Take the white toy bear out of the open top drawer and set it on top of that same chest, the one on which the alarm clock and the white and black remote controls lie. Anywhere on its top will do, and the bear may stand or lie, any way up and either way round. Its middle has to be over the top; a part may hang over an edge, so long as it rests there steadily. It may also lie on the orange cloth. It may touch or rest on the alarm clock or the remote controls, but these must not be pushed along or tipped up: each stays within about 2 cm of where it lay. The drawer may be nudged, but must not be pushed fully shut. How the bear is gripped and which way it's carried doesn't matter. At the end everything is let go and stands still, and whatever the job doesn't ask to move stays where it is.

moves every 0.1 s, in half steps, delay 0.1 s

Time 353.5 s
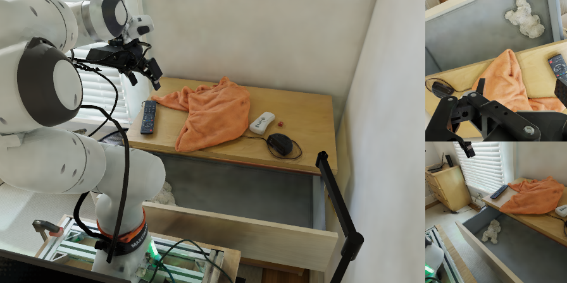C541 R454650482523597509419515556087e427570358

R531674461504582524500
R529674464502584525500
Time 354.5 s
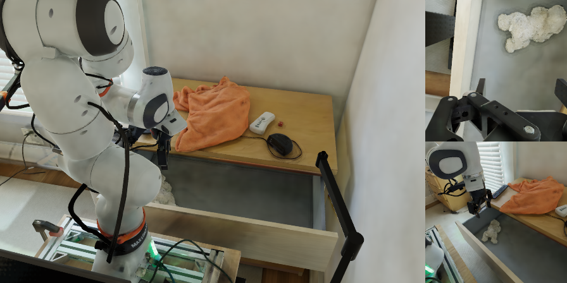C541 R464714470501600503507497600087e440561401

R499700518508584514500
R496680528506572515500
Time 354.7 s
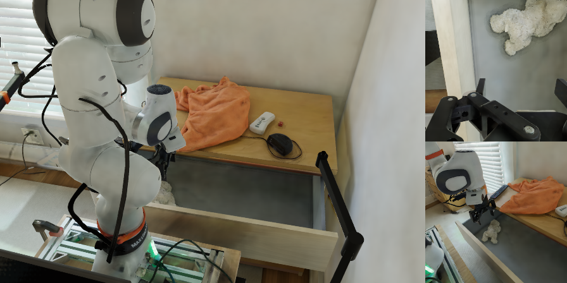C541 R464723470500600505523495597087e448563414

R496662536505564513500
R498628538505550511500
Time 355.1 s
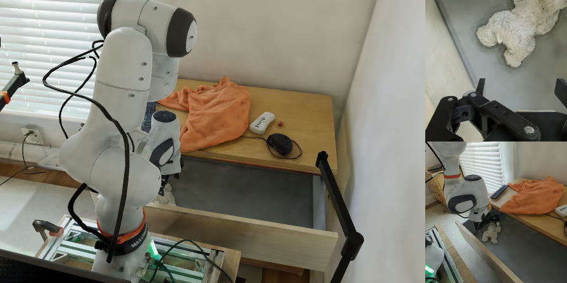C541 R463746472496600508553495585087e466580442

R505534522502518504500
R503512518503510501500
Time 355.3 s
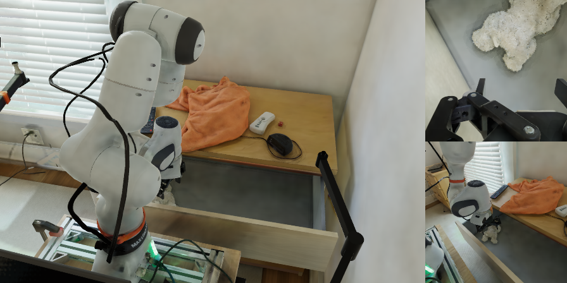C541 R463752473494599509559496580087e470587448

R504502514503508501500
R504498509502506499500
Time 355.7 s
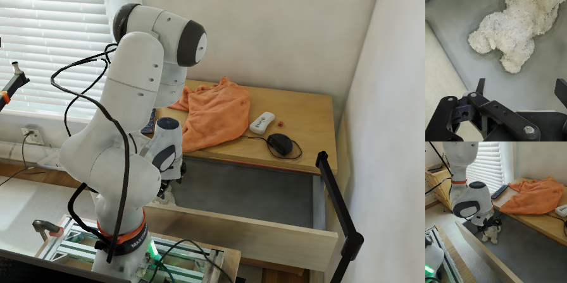C541 R463754474494599509561496579087e471589449

R498498505
hold
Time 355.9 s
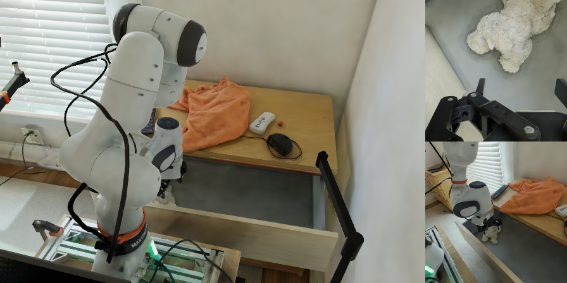C541 R464753475495599510562496578087e471589449

hold
hold
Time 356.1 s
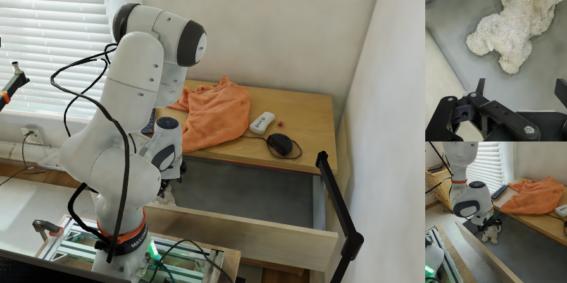C541 R463753475495599510563495578087e471589449

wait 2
R503516501
R503534503
R502556506
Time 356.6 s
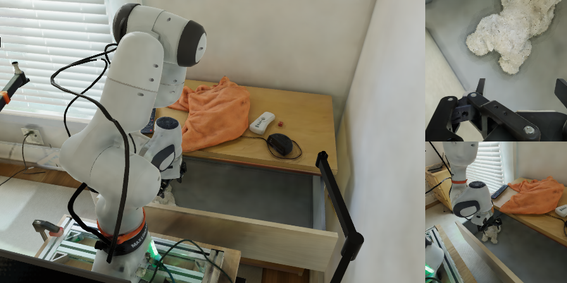C541 R463754476495599510563495578087e471589449

R502576506
R503590507
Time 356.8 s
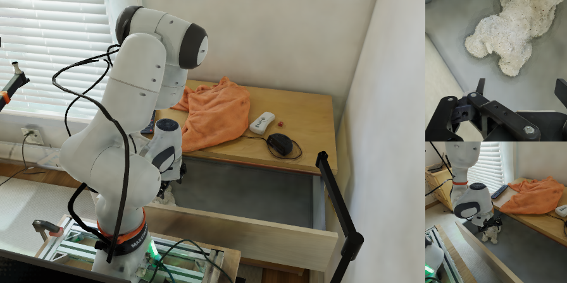C541 R463756476494599511563495577087e472592451

R505600507
R505598507
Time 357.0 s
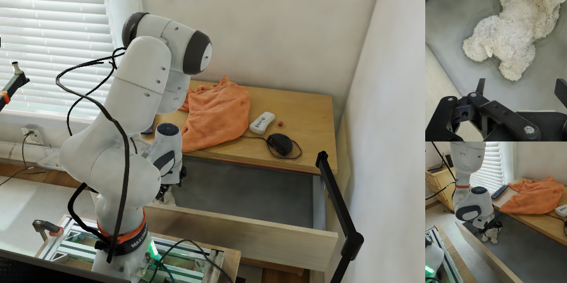C541 R463761477494599511565496576087e475598454

R505592507499492498500
R504578505499492498500
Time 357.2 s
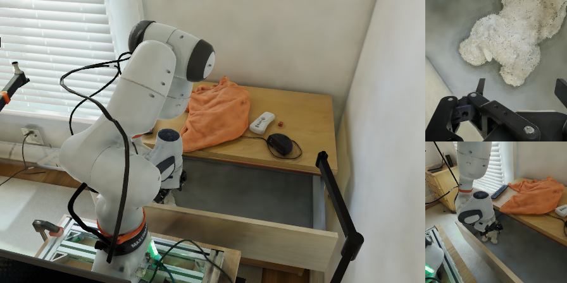C541 R462768477493599510565496576087e476604457

R507564506501492497500
R509548505500490496500
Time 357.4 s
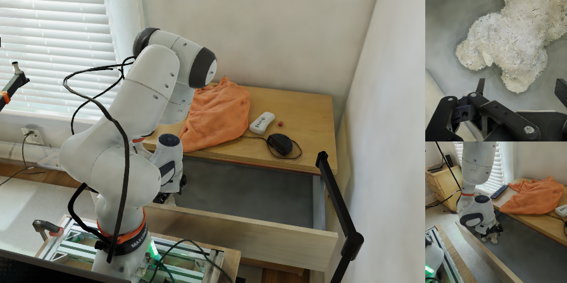C541 R462773477493599510566497575087e478610460

R508536503500490496500
R509524501500490496500
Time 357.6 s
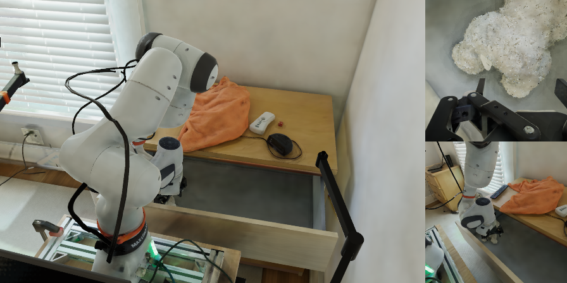C541 R462776478493599510566497575087e478613461

R508514499500490496500
R510508498500490496500
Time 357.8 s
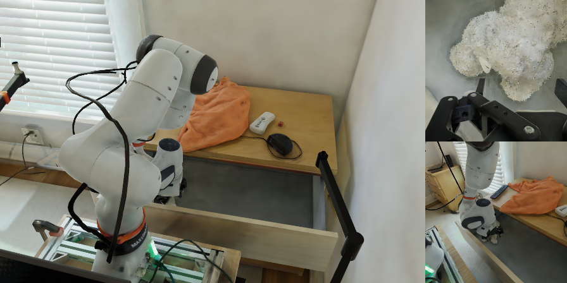C541 R462777478493599511566496575087e478615462

R510506498498490496500
R509506496498490496500
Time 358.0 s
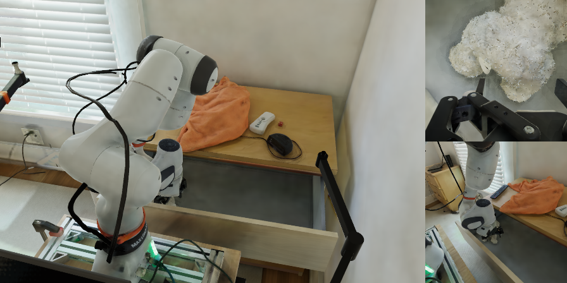C541 R462778478493599511566496575087e478615462

R509506496498490496500
R507504495499492498500
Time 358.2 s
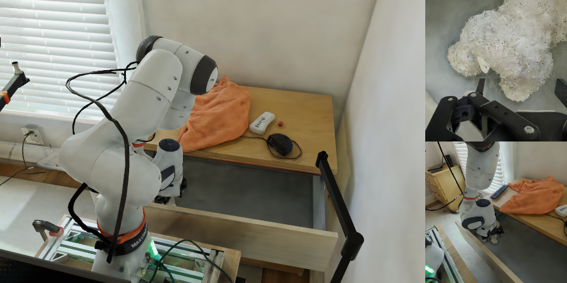C541 R462778478494599511565496576087e478615462

R503504497499494498500
hold
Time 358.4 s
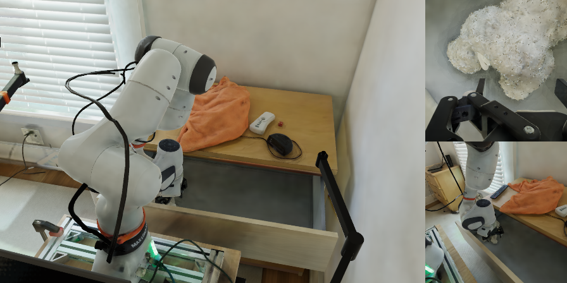C541 R463778478495599510563495577087e477615462

hold
hold
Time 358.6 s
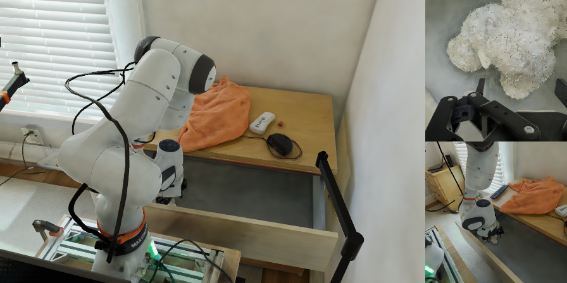C541 R463778478495599510562495578087e477615463

hold
hold
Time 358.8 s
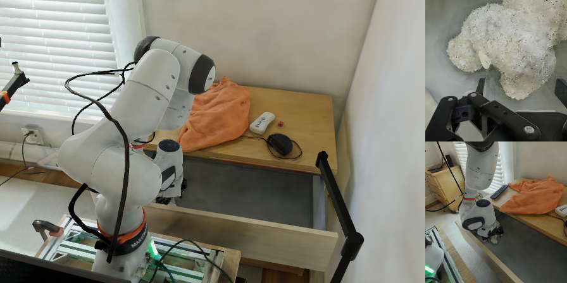C541 R463778478495599510562495578087e477615463

hold
R500500500501500502460
R500500500501500502460
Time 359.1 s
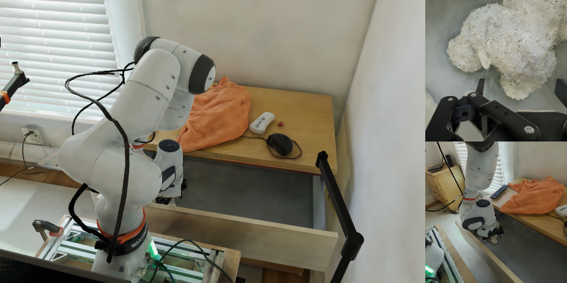C541 R463778478495599510562495578086e477615463

R500500500501502502460
R500500500500502500460
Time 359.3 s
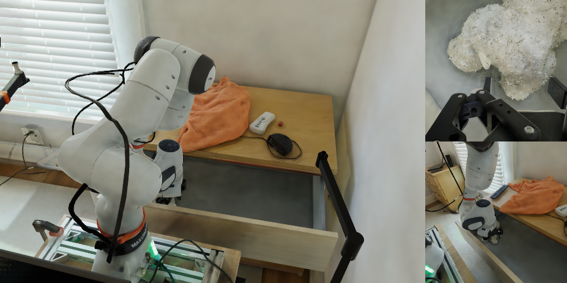C541 R463778478495599510562495578069e477615463

R500500500500502500460
R500498500500502500460
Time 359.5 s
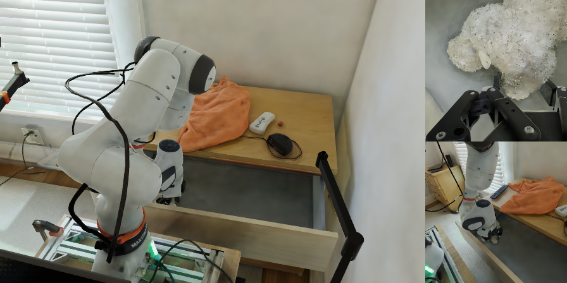C541 R463778478495599510562495578054e477616463

R500498500500502500460
R500498500500502500462
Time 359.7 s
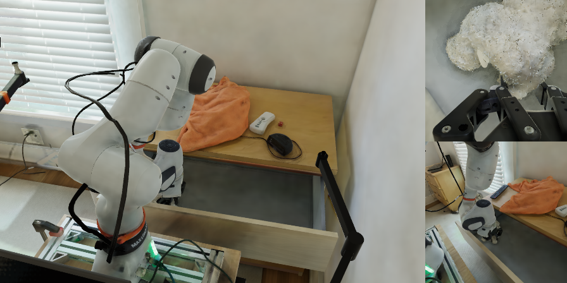C541 R463778478495599510562495578037e477616463

R500498500500502500462
R498498501500502500462
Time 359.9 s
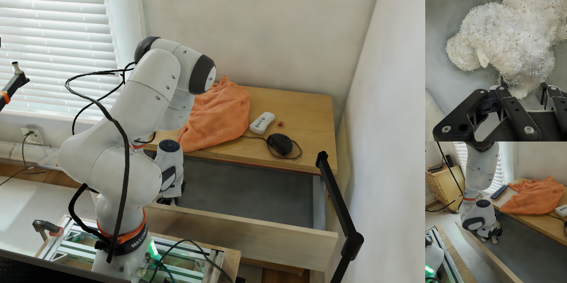C541 R463778478495599510562495578037e477616463

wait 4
R496486495498500501490
R494472492496500500490
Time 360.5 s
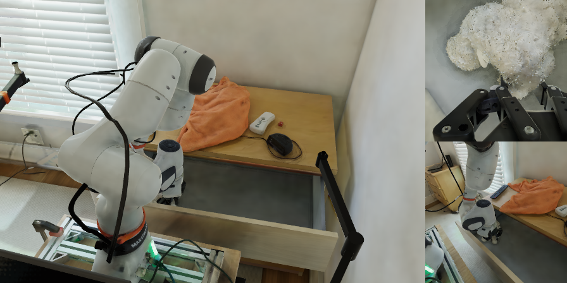C541 R463778478495599510562495578037e477615463

R490446482491500499490
R487422473486498502490
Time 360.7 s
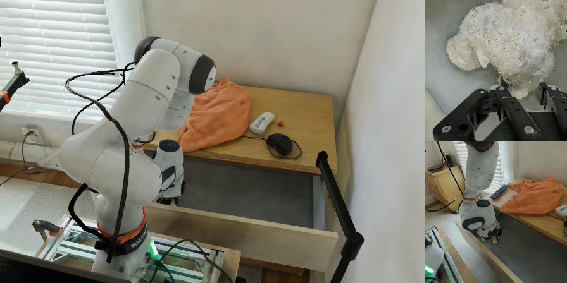C541 R463778478495599510563495578037e477615462

R484396468479496502490
R485376463476496504490
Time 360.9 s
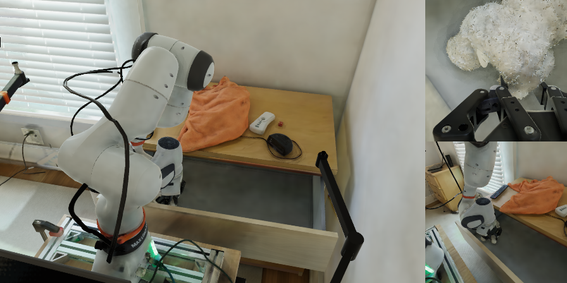C541 R462775476494600507563498577037e475611461

R487376464477496503490
R494384464479496502490
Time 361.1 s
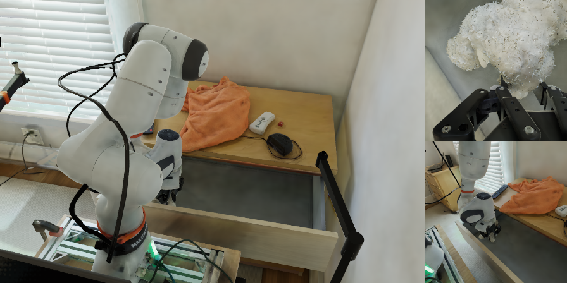C541 R461769475493600502563503578037e471602459

R500414468486498502490
R502444473489498500490
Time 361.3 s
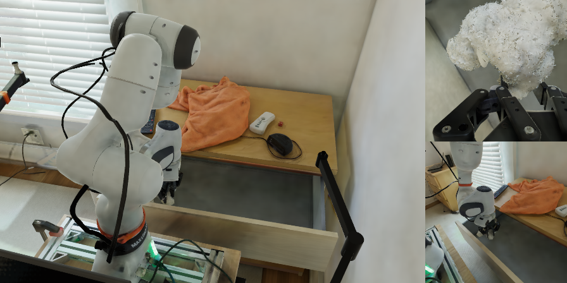C541 R460761474492600497562507578037e466594455

R502468478493500499490
R503482481
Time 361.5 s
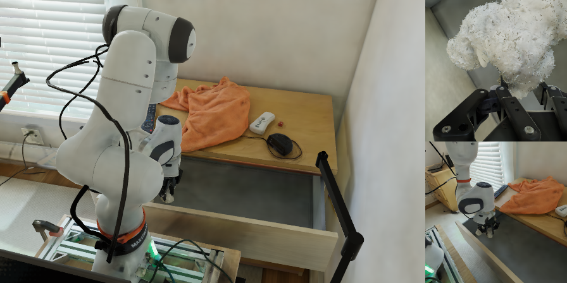C541 R460758473491600496562509578037e464590452

R500488485
R499488487
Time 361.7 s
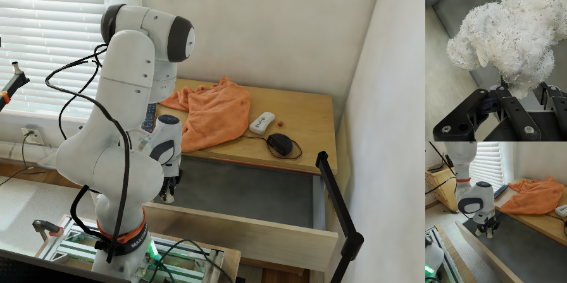C541 R461757472492600495562509578037e464589452

R499486492
R500488496
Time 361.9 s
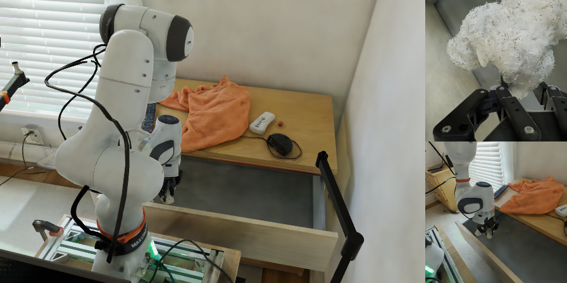C541 R460757471492599494562510578037e463588452

R500490500
R502494499
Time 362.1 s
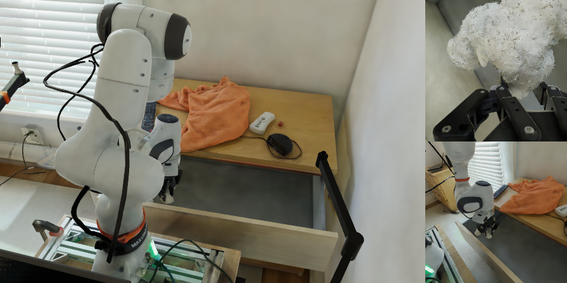C541 R460756471492599494562510578037e462587451

hold
hold
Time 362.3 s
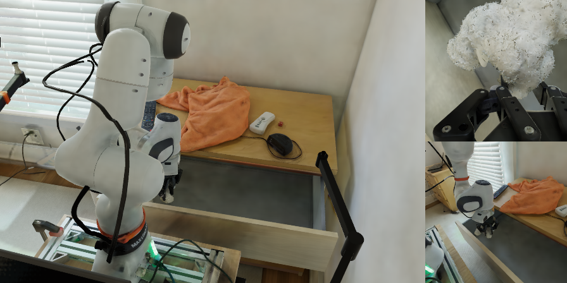C541 R460755471492599494562510578037e461587451

R500504500
R501504502
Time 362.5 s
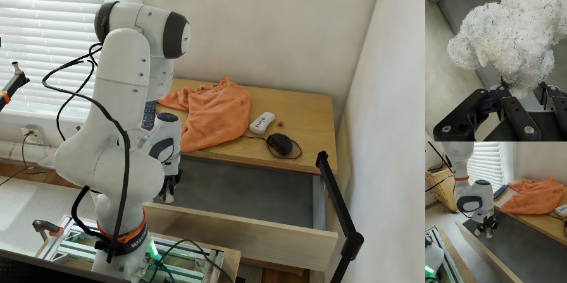C541 R460755471492599493562510578036e461586450

R501504502
R501504502
R501504502
R499504503
R501504502
R501504502
R501504502
R501504502
R501504502
R501504502
R501504502
R501504502
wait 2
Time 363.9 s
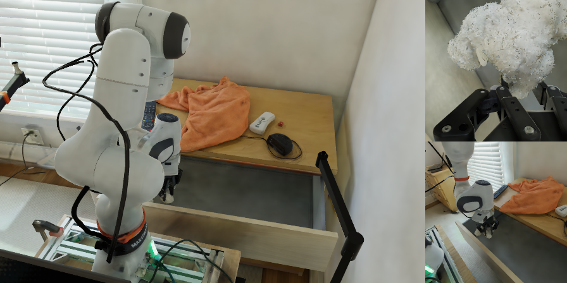C541 R460756471492599493562510578036e461587451

hold
hold
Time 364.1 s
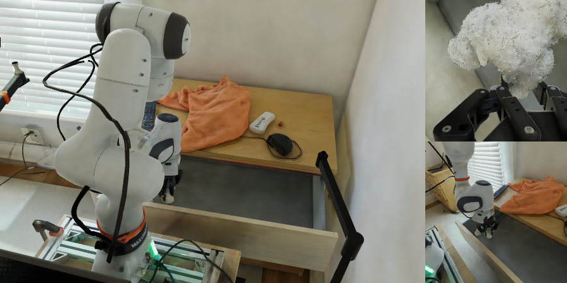C541 R461756471492599493562510577036e462587451

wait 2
R498482496496500502490
R498466490493502503490
R495438483484502504490
R496410480481502506490
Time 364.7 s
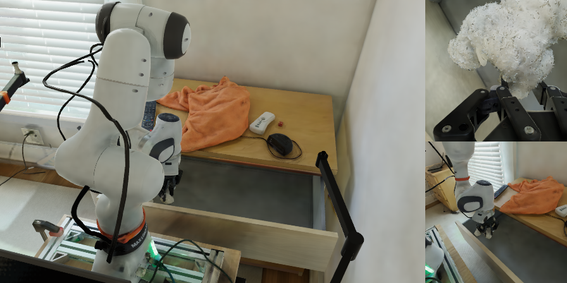C541 R461755470491599491563513577036e461586450

R492376480476500505490
R483350481474498504490
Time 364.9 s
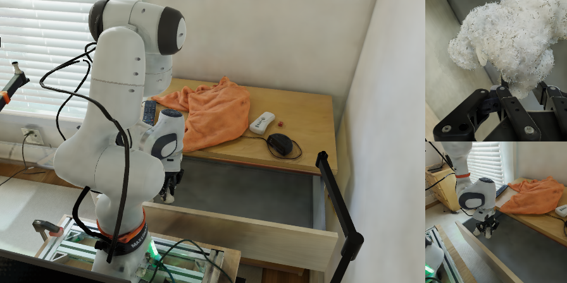C541 R461751468489598486562518576036e458582446

R478324483475492502490
R474308485476488499490
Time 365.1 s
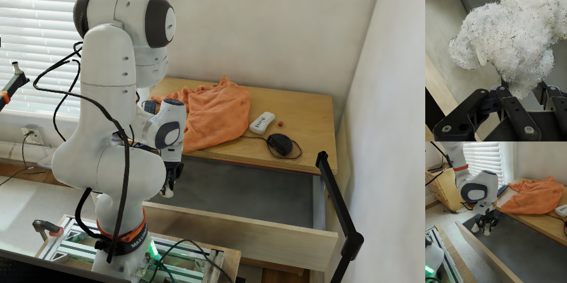C541 R461742468488597478561525576036e453575439

R474302504488480496490
R476304525500472494490
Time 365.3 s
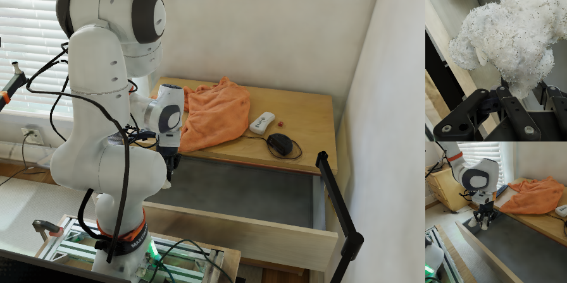C541 R459730468488595472557530576036e450568428

R483328563517464493490
R487352594527460493490
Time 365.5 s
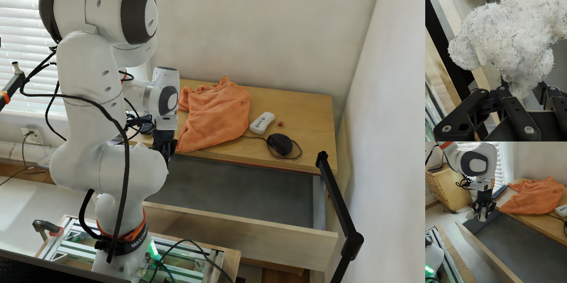C541 R458720470490595471553530579036e448564419

R493394624532458500490
R499426643531458507490
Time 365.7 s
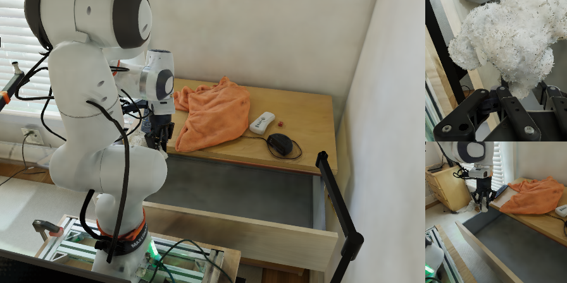C541 R457706479495598479544521587036e447561408

R505464658527460513490
R509490674527462519490
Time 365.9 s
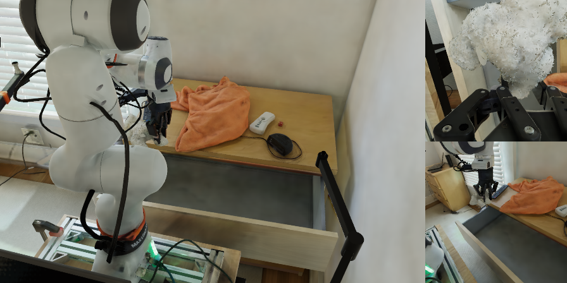C541 R457699489495599487535514593036e446561406

R515518682527464523490
R522538688525466524490
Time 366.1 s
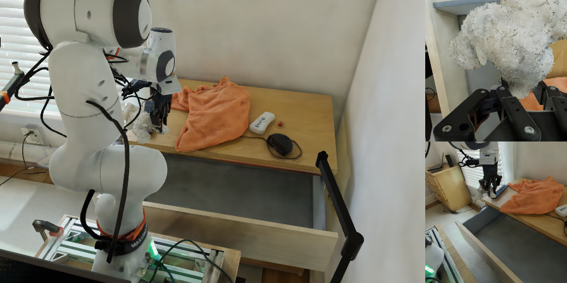C541 R458697501491599494525508596036e447562411

R526554684523466525490
R528566681523468525490
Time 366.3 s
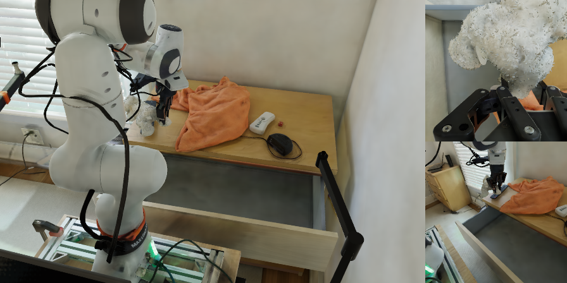C541 R459698514484599500517502599036e448565420

R524578661521470524490
R516586643519474520490
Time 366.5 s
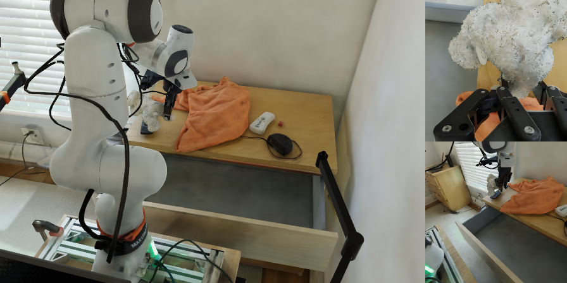C541 R462702525478597504509498600036e450569430

R508588607513480516490
R501586580509486511490
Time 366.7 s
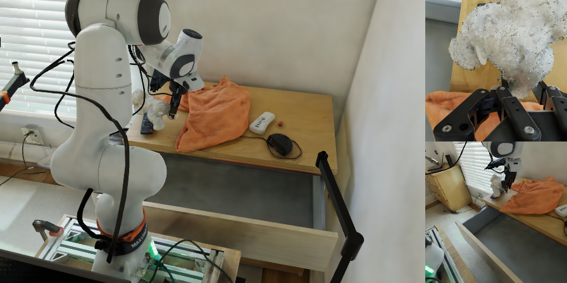C541 R464708534473596507503494600036e452575439

R496568554507492506490
R494552537506496504490
